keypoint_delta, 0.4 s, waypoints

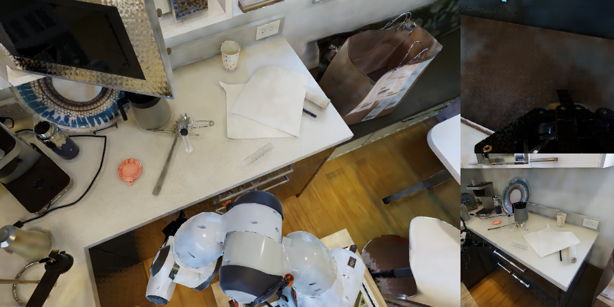R -191 1128 259, 7 51 86, -93 34 -12, 0. Camera 1030, 0 90 43, 100 0 0

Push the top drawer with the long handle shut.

R496501513499498500507495501
